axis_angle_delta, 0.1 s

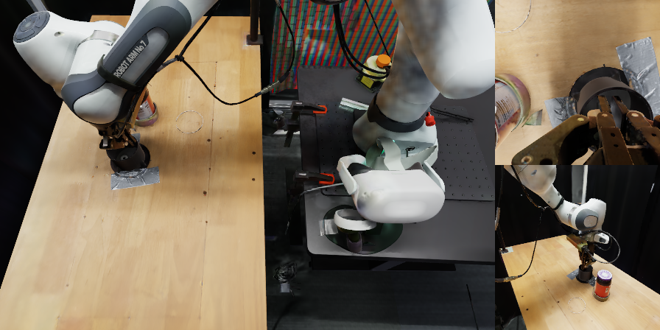R 646 104 80, -14 -1 -99, 3 100 -1, 11. Camera 326 498 761, 3 -46 -89, -100 -8 1

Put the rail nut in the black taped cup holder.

position: 0.6 0.9 -2.4; rotation: 0.29 0.06 0.95 2.1; gripper: 0.0
